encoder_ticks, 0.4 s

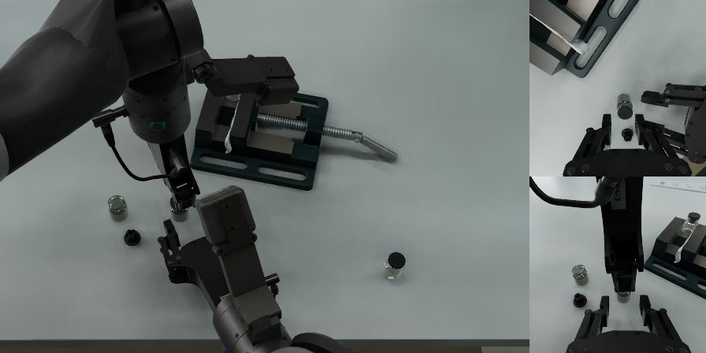R joints 33 21 -71 -93 52 13 -40, 510 58 34, 84 39 -37, 42 -91 -1, 37. L joints -94 8 117 -50 -56 57 -52, 541 72 55, 3 -3 -100, -91 -42 -1, 29. Camera 155 8 735, 51 -4 -86, -1 -100 4
2425,2290,1237,995,2636,2192,1594,37,979,2136,3381,1482,1410,2696,1461,29

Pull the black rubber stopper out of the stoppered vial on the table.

2437,2262,1234,1052,2631,2176,1618,37,986,2136,3395,1478,1376,2685,1487,29
